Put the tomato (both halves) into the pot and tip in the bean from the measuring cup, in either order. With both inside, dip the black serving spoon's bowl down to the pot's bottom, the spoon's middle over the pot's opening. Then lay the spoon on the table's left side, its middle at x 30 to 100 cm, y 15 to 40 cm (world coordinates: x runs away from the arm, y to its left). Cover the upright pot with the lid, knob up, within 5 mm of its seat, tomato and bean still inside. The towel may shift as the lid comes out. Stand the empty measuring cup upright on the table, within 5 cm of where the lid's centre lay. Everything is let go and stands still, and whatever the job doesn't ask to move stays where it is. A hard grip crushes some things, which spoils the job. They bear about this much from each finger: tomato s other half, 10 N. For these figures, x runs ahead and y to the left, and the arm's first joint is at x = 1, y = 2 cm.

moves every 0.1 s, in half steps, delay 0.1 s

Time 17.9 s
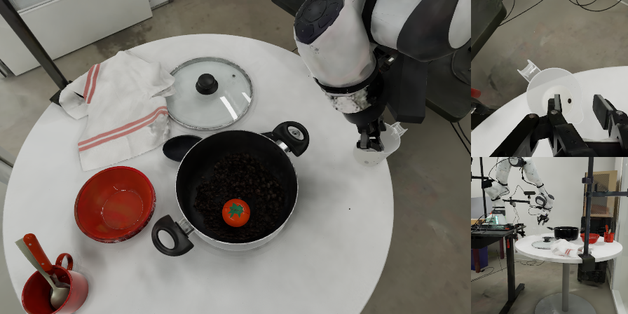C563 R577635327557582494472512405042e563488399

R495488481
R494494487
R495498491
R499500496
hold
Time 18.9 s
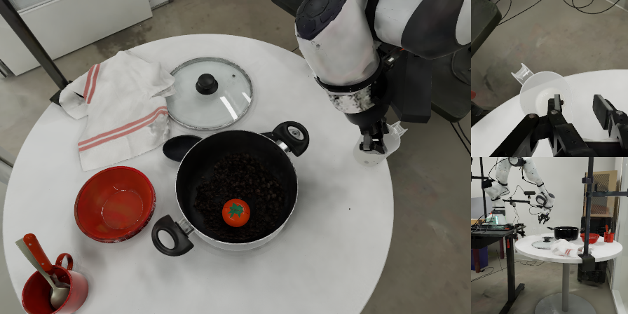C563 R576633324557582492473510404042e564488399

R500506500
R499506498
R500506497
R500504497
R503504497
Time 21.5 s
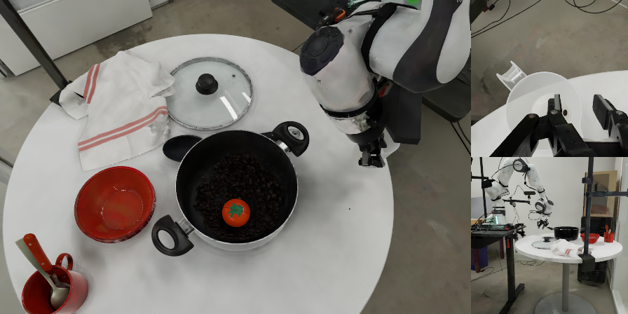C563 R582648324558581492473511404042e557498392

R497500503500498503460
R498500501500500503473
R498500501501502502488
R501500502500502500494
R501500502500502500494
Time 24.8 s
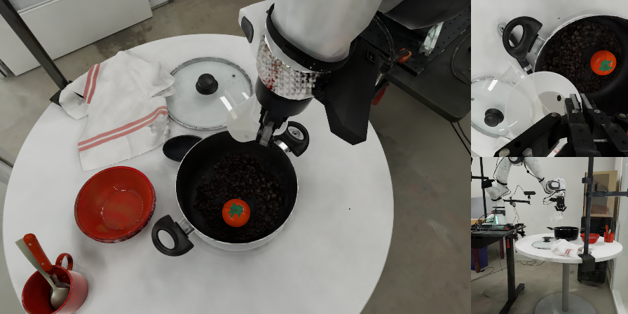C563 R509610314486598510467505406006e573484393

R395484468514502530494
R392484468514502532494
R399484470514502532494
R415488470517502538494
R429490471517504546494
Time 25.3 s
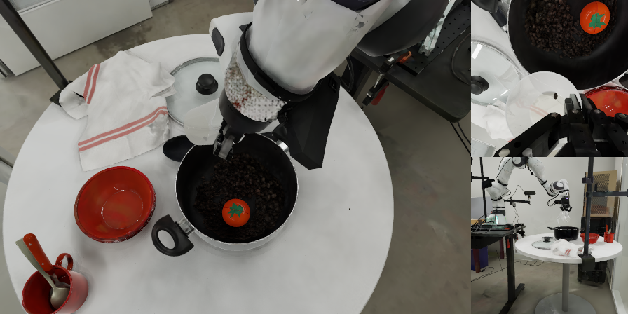C563 R491610311467593515467503406006e570490386

R456494472520504551494
R477494472519504554494
R494492477521504556494
R502488480519504557494
R506486485519504560494
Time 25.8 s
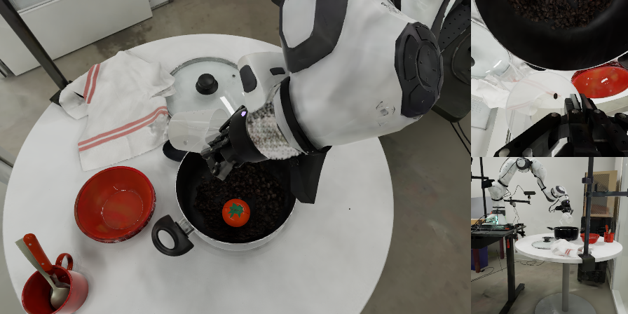C563 R489615308440576524466502406006e574495376

R507484486519504560494
R509484489517504561494
R509482489517504561494
R501474489513504547494
R497470487512504545494
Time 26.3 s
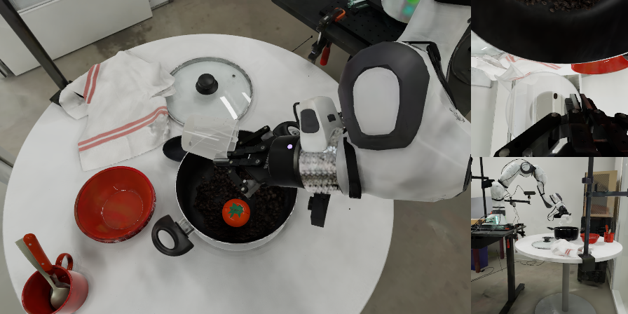C563 R494619307419551530465500406006e581502366

R491464484510504544494
R490462482510504544494
R490462479508502535494
R494464477508502535494
R494462477508502538494
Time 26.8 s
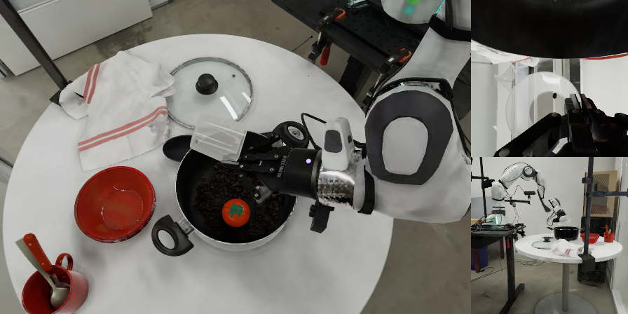C563 R496621307412536532465499406006e586509359

R495462478509502542494
R496464477509502539494
R495462475506502532494
R492458475504502523494
R488452476503504519494
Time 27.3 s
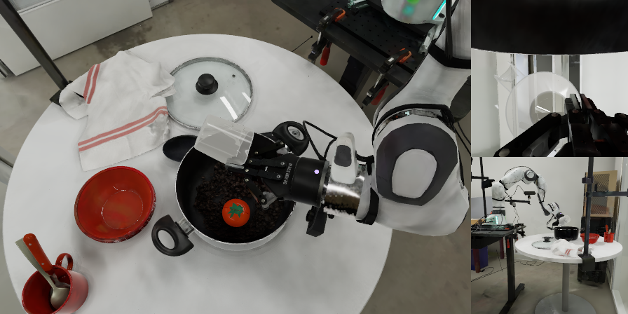C563 R497623307408522533466498406006e588515355

R486448480501504517494
R487446482502504514494
R490450482502502514494
R494460484502502512494
R499474490502502506494
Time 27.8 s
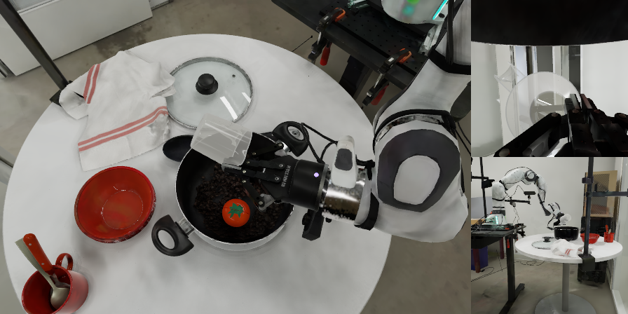C563 R495618305407517533465495406006e589516354

R502490496
hold
R500506506
R499506508
R501504504
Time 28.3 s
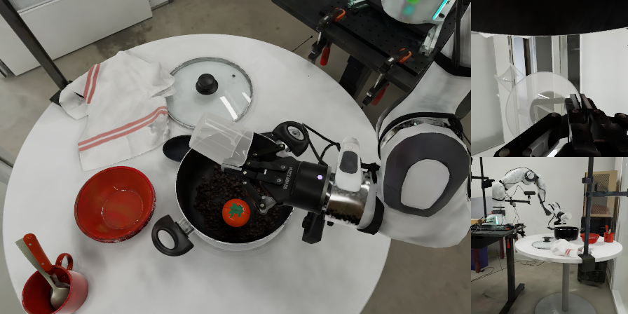C563 R495616304407515534465495406006e591516353

hold
hold
hold
hold
hold
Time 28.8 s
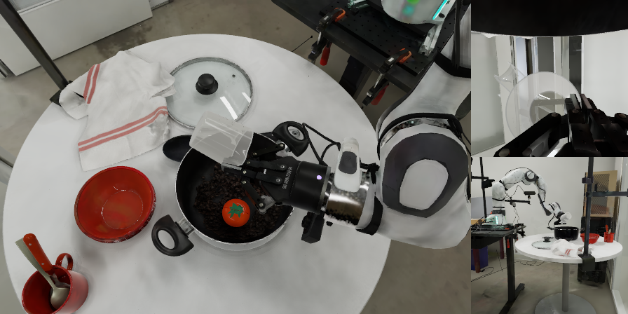C563 R495617304407516534465496407006e591515354

R517488501497494487494
R534476503494488474494
R552472506489482459494
R567468517487478451494
R577468529488478445494
R582470536491478442494
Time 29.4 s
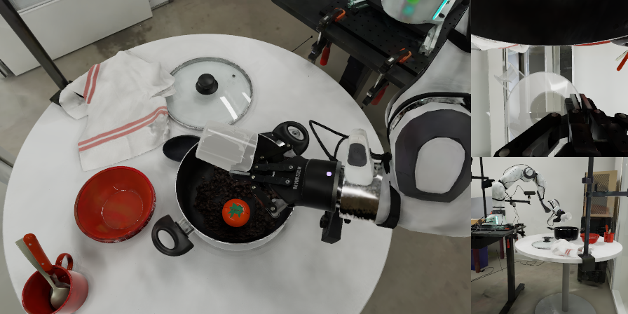C563 R501616301409534525473498404006e591506360

R585476539492476441494
R586478537494476443494
R586482537495476444494
R586482537495476444494
R588482536498476444494
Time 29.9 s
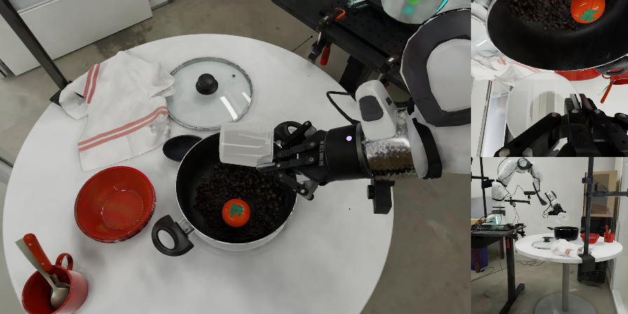C563 R513614302424564512486502401006e589489374

R589482535499476446494
R588480533500476448494
R588480530500476448494
R587480532503476448494
R585480530504476449494
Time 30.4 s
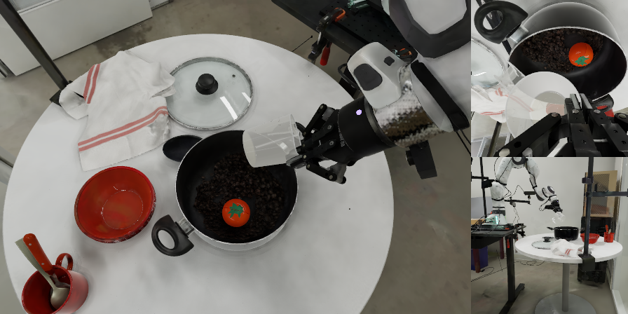C563 R526613304450587504501506400006e588481384

R585482530506476451494
R584484529506476451494
R583488530507476452494
R578490531508476454494
R578498534512478456494
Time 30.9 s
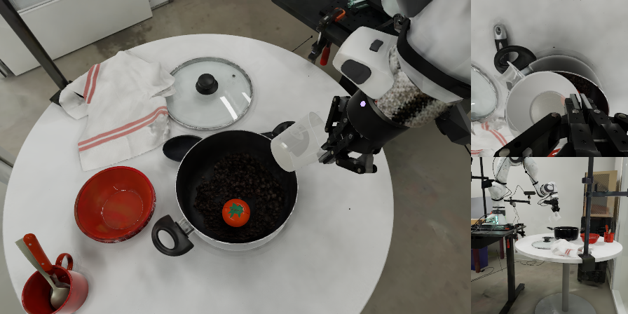C563 R539612305482598504518507402006e587478390

R577504532515478456494
R574512526517478455494
R571522519517478455494
R567542512518478453494
R565560506520478452494
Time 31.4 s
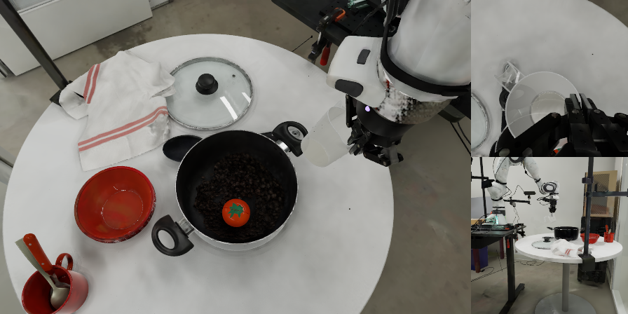C563 R553614310509599514535510407006e583480390

R562576503521480454494
R561584498521482454494
R558590498521484456494
R556590498521484459494
R537564495514490473494
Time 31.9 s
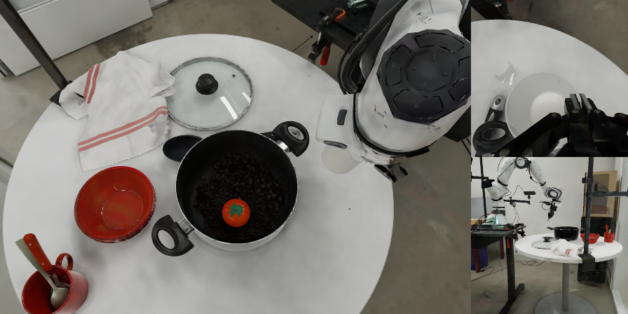C563 R564628312532590530550511414006e573492381

R530558493512492477494
R526548497511492483494
R526544499511492485494
R519532497508494491494
R513532497506496495494
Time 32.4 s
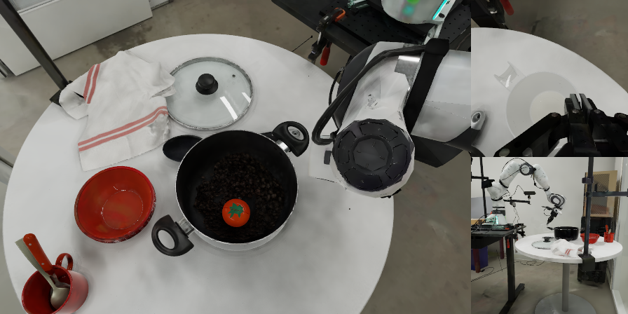C563 R569639312542583537555509417006e567503375

R507528499505496496494
R503526503
R501524504
R500522506
R500522506
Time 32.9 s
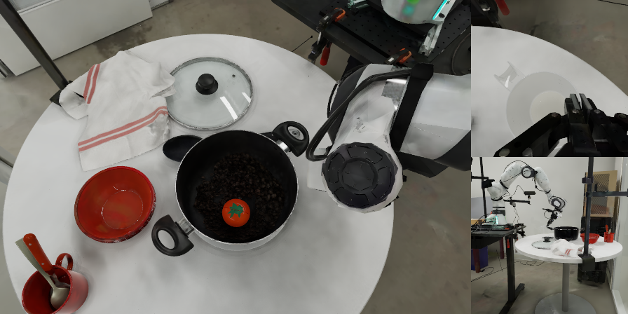C563 R571643311544581537555508417006e565508373

R497522505504496505494
R497524505504496505494
R494520505504496505494
R493516504502496506494
R493510504502496506494
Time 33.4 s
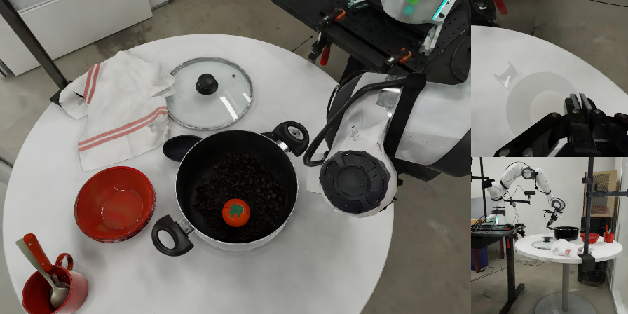C563 R571646311545581538555508417006e564510372

R493508504502496506494
R494506505502496506494
R494506505502496506494
R494506505501496504494
R497504503
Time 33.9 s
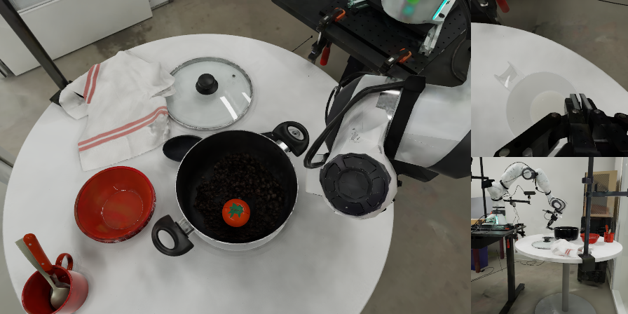C563 R571647312543581539556509418006e564511371

hold
hold
hold
hold
R500500500501502502527
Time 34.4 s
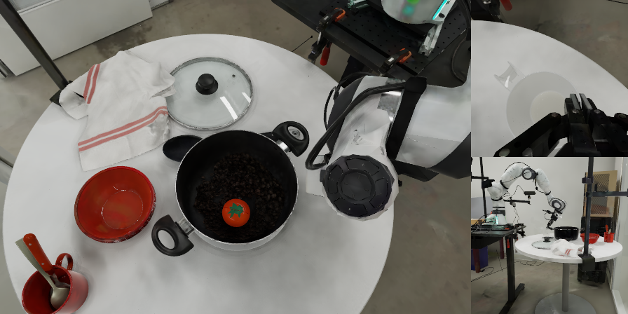C563 R570647312543581539557510418006e564511371

R502500499501502502527
R502500499500502500527
R502500499500500500517
R500500500500500500505
hold
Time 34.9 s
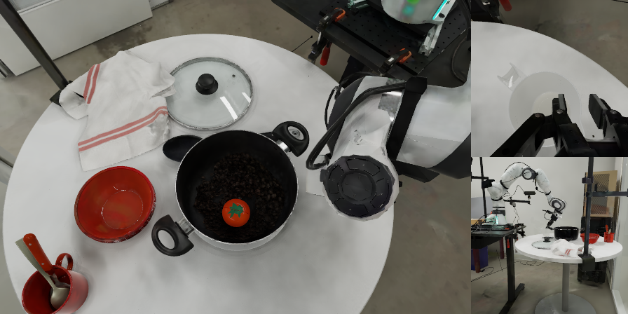C563 R570647312543581540556510418033e564511371

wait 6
R492462494500494500500
R481426487499486498500
R476414496500470497500
R472412510502456496500
R473434527502446493500
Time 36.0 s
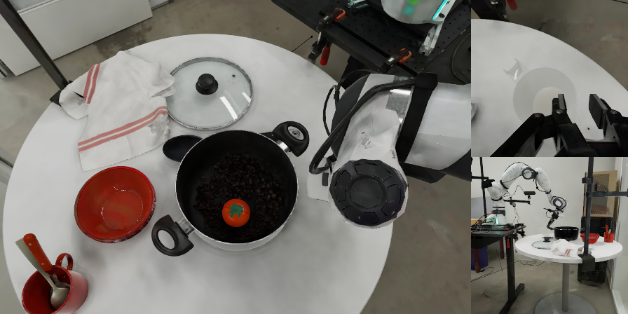C563 R567640310538582543564511424033e565510371

R477456535502442493500
R482472538502440493500
R484478540504440492500
R485476541504440492500
R486474543504438492500
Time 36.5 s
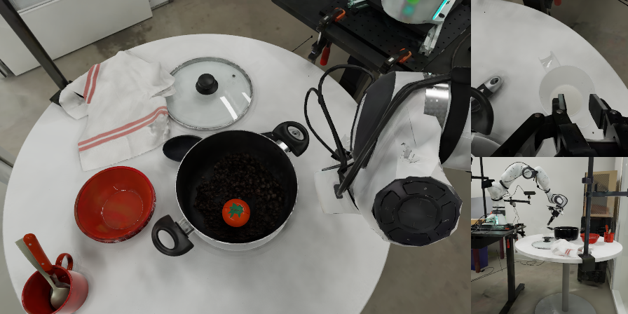C563 R563637314522581555586510450033e568508370

R485474544504438492505
R486474548506438492505
R487472553506438492505
R487468556508438494500
R488466557508438494500
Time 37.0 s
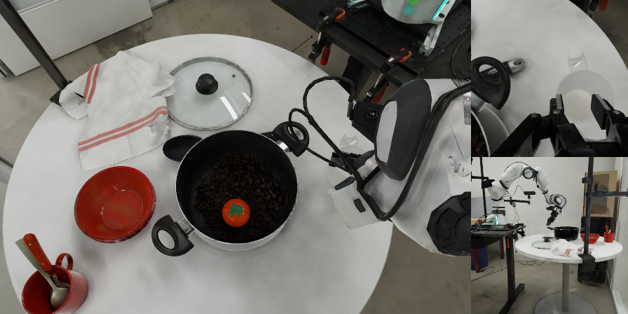C563 R559637318503579561598508484038e570507369

R486466558506438495500
R488468557506438495500
R487470556506438495500
R487472556506438495500
R487472556506438495500
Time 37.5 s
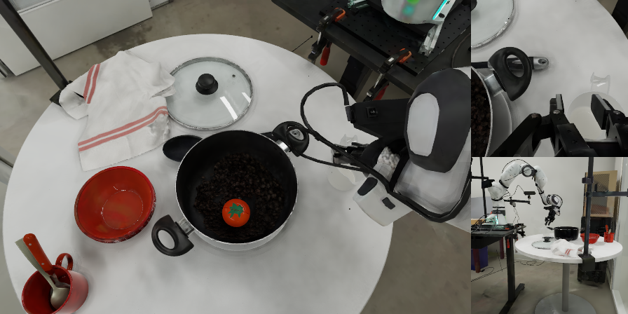C563 R555635323482577561598507520038e573502371

R485472557506438495500
R486470558507438496500
R485470560507438496505
R485470560507438496505
R486470561507440496505
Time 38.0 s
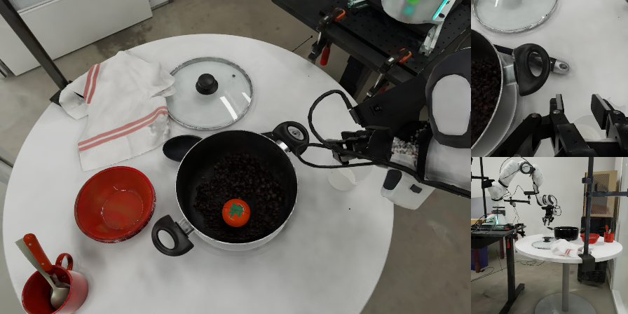C563 R552635327461576552584507554043e576496374

R485468563509440498500
R482468565509440498500
R480470566509440498500
R478470568509440498500
R478470568510442499500
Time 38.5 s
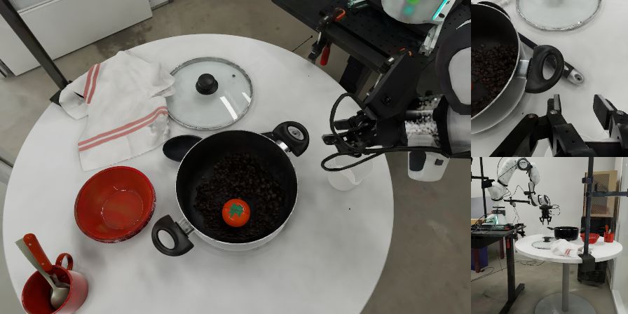C563 R549634332443575535559506581043e580489379

R480472569510442499500
R480472569511442501500
R480474569511442501500
R480474569511442501500
R480476569511444501504
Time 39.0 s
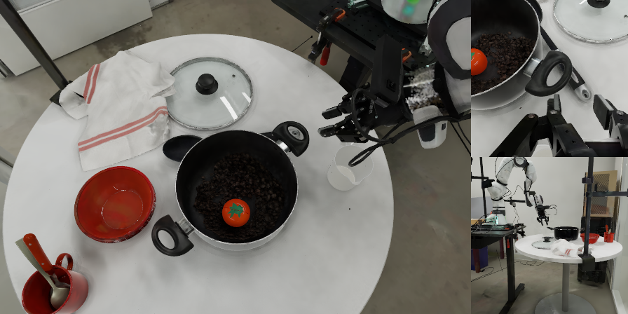C563 R546634336433573513525506597043e582483385

R480478569511444504500
R481490568511444504505
R483502567509446505500
R487524563508458504500
R492536556505470503500
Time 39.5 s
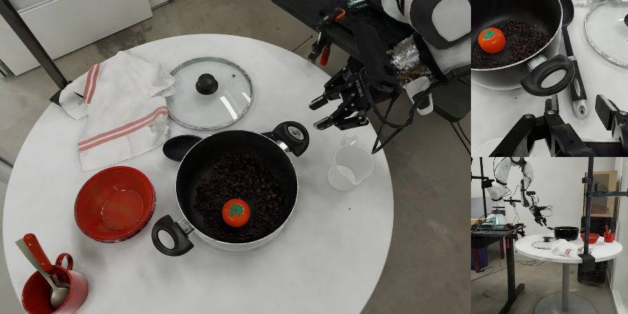C563 R542636342430571490488502599048e581481389

R497544547506480500500
R500538537506490500500
R499536533506496500500
R495532528
R491530523
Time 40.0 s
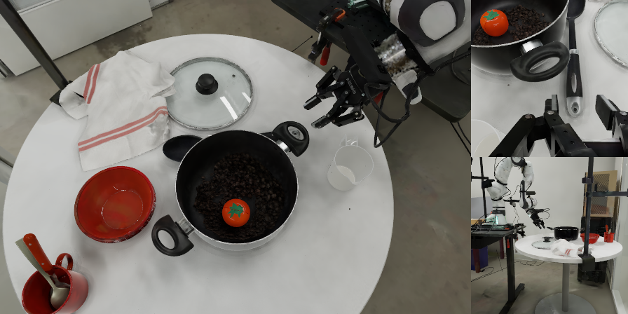C563 R543642345432571483478502598048e577484388

R488528520
R488528520
R488526520
R488526520
R488524520
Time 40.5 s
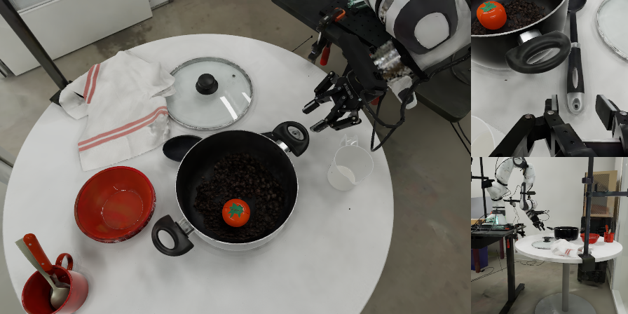C563 R543646345432571483478502597048e574488386

R488518520
R491512521
R491506521
R491502521
R490500519
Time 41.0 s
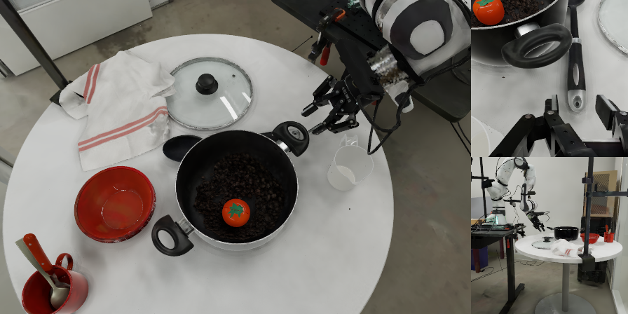C563 R543649345432572484478501598048e572490384

R488500520
R493500519
R496502517
R502500512
R502498509
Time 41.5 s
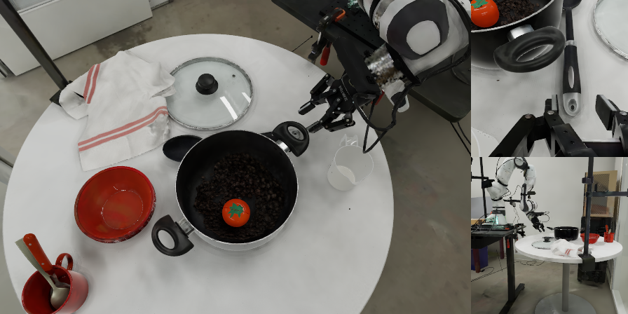C563 R541649347431571485479500598048e572490384

R502498506
R503496503
R501496502
R500496500
R500496500
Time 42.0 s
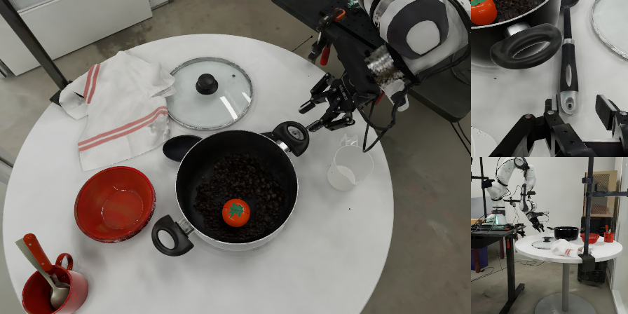C563 R541649348431571485479500598048e571490384

R500494500
R500496500
R500494500
R499494498
R499494498
R499494498
R478516495
R458538491
R450548490500502500500
R437572487
R435590484500506497500
R442594484500504494500
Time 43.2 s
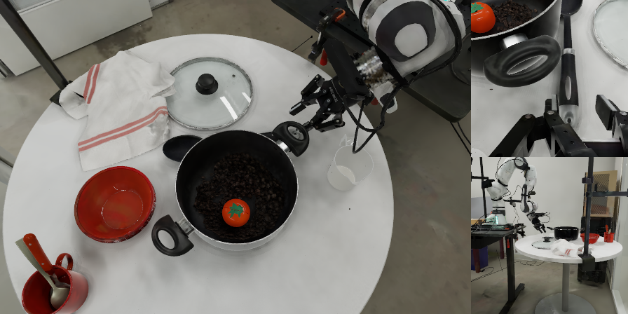C563 R533652347430569484478500598048e569493384

R456584488500504494500
R470570489500504494500
R482552491
R491538492
R493530495
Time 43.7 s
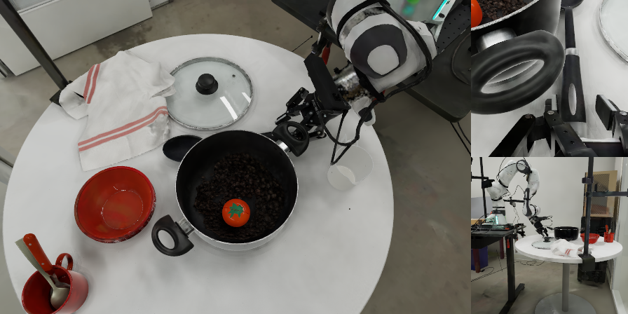C563 R528660346430570485479500598048e563501382

R495526497
R495526497
R495526497
R495526497500502497460
R499522498500500497460
R499516498500500497460
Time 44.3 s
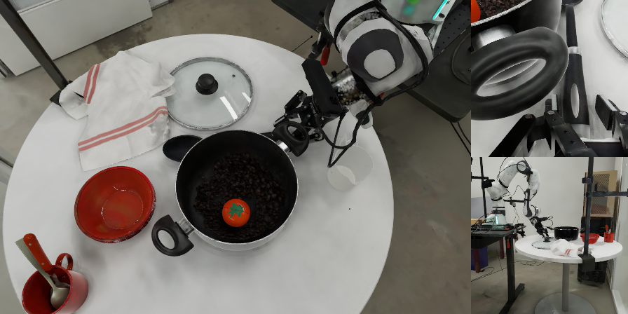C563 R527662345430570485480500598033e562502381

R502506499500500497467
R503504500500500497471
R504504502500500497471
R504504502502500499471
R504504502
R504504502
R504504502
R504504502
R506490526
R510474552
R517438567
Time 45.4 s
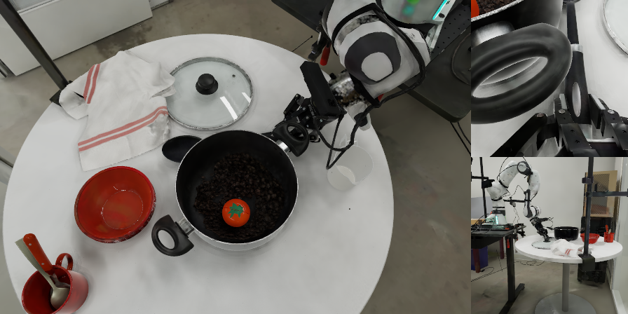C563 R527662345430570485479501598029e562501382

R525400583
R525354570
R514358545
R506330526496500508490
R501318504499500508490
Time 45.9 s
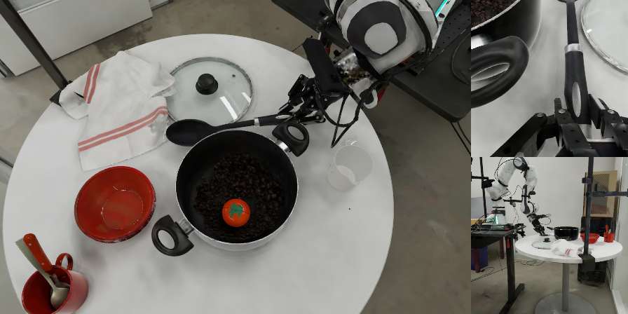C563 R529651353434573485480501598029e568491389

R501352504501500510490
R496340493502500512490
R500380500503500510490
R505412506503500510490
R507440512503500510490
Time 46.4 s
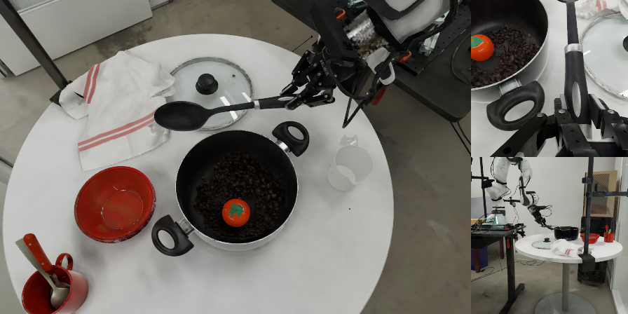C563 R528632350433573484479502598029e579478397

R510460518504502507490
R511468517504502507490
R509466514504500507490
R503464510502500509490
R497464505501500510490
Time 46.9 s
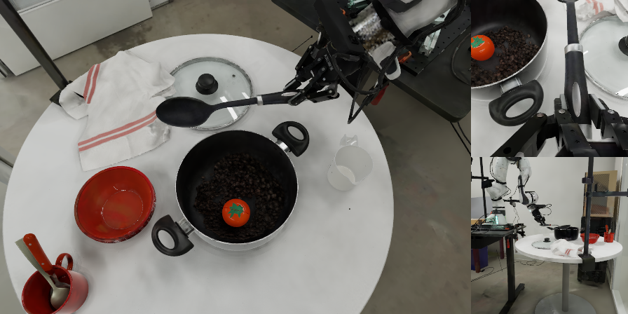C563 R530631352434573486480501598029e583476399

R491468502499500508490
R492478499500500506490
R495490497
R497500497
R499508496
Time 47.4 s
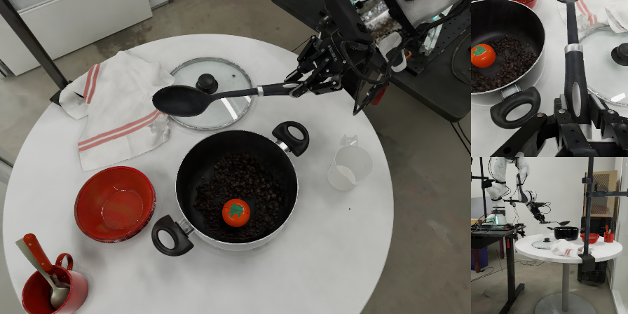C563 R529625352431570486480500598029e586474401

R500510497
R500510497
R500510497
R500510497
R500510497
R500510497
R500510497
R500508497
R499506496
R498504494
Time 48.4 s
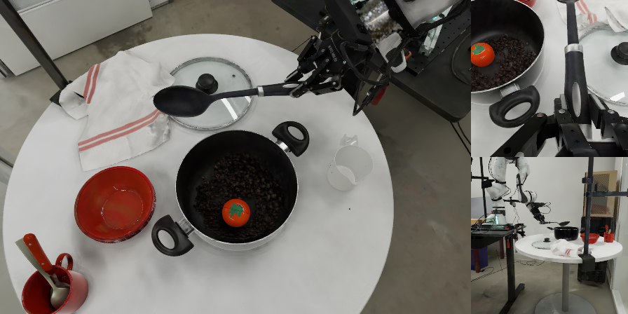C563 R530627353431571486480499598029e586474401

R496500493
R496500493
R498500494
hold
hold
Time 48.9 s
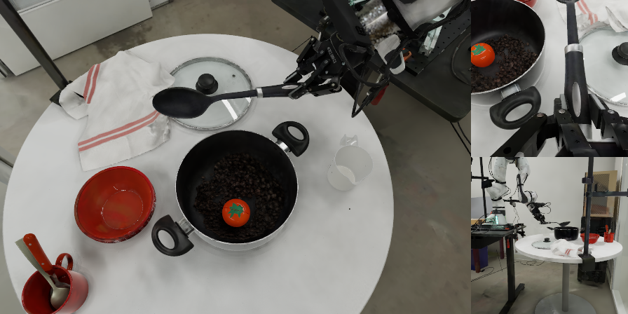C563 R529627352431571486480500598029e586474400

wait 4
R515488480500506494490
R529478457501510489490
R543470433501512483490
R548460420502512480490
R548452420502512480490
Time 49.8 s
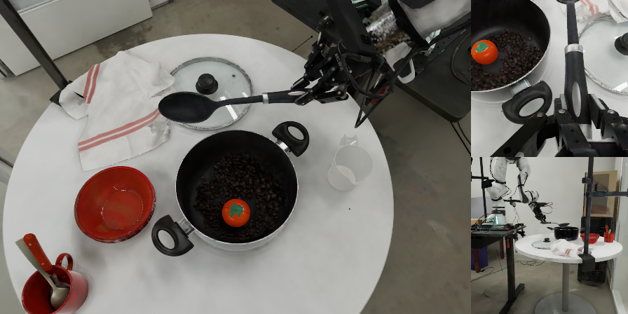C563 R534626345435576493488499599029e587474399

R546448425500512482490
R545444426497512481490
R545442429497512481490
R543442430497512481490
R542442428496512483490
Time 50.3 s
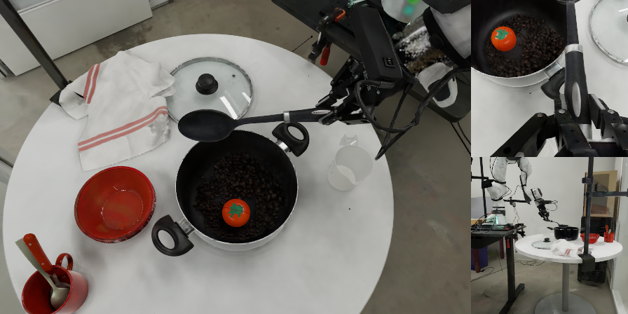C563 R544620330447585501499498600029e591474397

R540442427496514483490
R539442428497514484490
R535442429497514484490
R533442428497514484490
R514442436497514474490
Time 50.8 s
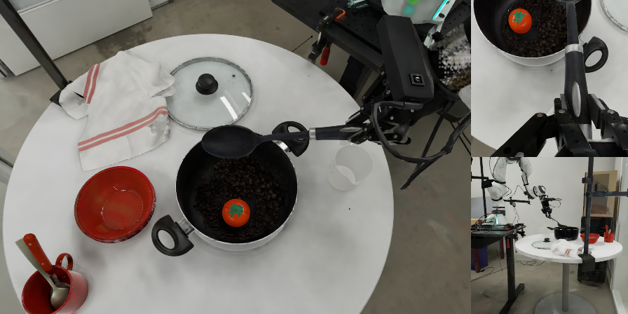C563 R554613316460592504509500600029e593473397

R495444444496512467490
R456450466494508458490
R426456486493504454490
R406462503491500452490
R401466510490500451490
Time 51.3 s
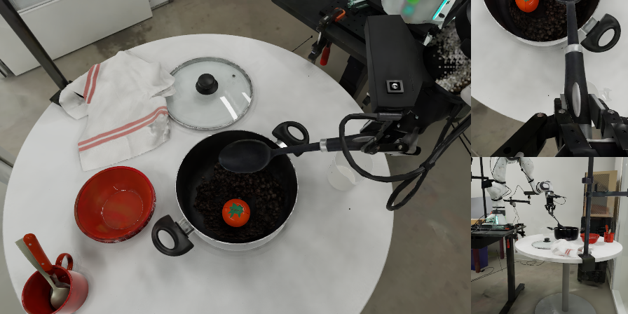C563 R550606310487599503515499599029e591473398

R406468506490500451490
R412472501490500451490
R435480491490498464490
R440486488490498466490
R448492488491500468490
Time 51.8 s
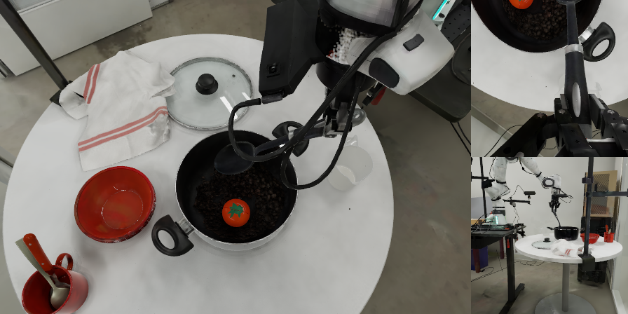C563 R537601313515599499515498599029e581476401

R450490493493500470490
R452490493492500475490
R457498492492500481490
R467504491493500485490
R472506492495500488490
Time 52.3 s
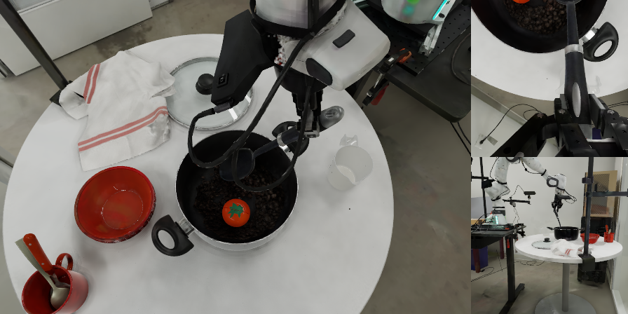C563 R531602313529596497515498599029e573481401

R476506494495500491490
R475506495495500491490
R472506498495500491490
R473506499495500491490
R476506499495500494490
